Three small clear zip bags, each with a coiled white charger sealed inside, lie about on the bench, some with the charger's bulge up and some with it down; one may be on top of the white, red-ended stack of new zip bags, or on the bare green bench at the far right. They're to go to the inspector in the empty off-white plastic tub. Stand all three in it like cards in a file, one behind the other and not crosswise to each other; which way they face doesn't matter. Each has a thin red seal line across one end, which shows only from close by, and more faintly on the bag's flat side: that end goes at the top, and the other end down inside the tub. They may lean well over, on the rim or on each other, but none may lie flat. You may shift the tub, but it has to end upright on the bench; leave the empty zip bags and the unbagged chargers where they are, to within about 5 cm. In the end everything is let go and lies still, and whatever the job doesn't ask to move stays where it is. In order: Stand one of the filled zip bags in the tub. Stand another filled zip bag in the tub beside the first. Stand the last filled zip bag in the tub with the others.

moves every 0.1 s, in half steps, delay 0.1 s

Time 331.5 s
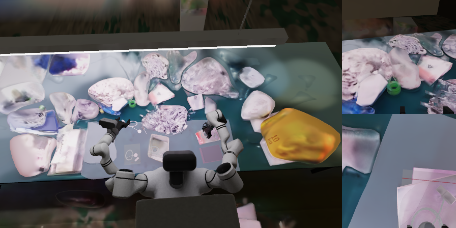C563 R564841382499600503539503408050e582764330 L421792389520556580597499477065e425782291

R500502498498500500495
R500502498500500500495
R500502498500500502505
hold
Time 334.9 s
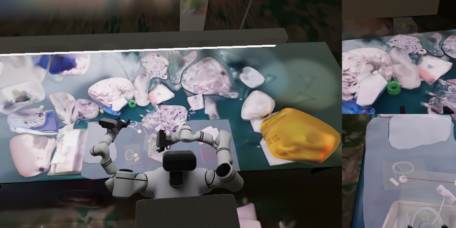C563 R475816349448585504497494600050e568760338 L421792389520556580597499477065e425782291

R496498498
hold
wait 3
R504508502
R506518502
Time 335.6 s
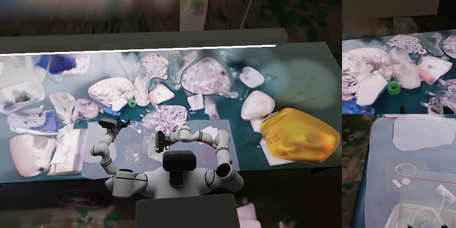C563 R474816349447585503495493600050e568760337 L421792389520556580597499477065e425782291

R512538501
R514552501
R518558499498502502500
R518558501
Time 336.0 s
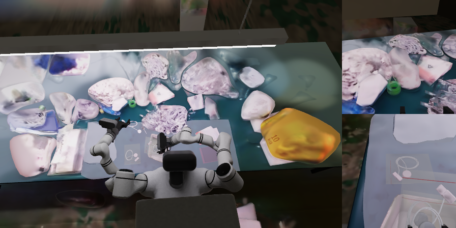C563 R476824349447585503494493600050e570763335 L421792389520556580597499477065e425782291

R516546501
R510532499
R504518500
R504510500
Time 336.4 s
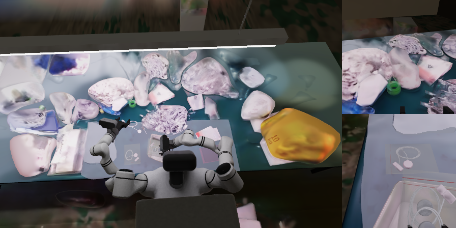C563 R479833349447585503495493600050e573767331 L421792389520556580597499477065e425782291

R500504500502500502514
R500502500502500500508
Re504492506
Re504492506
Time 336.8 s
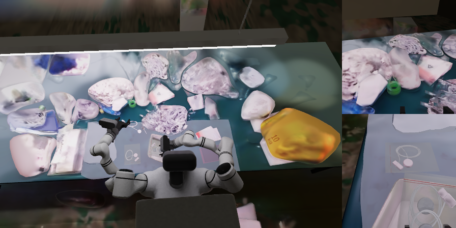C563 R479833348447585504496493600058e574767330 L421792389520556580597499477065e425782291

hold
hold
hold
hold
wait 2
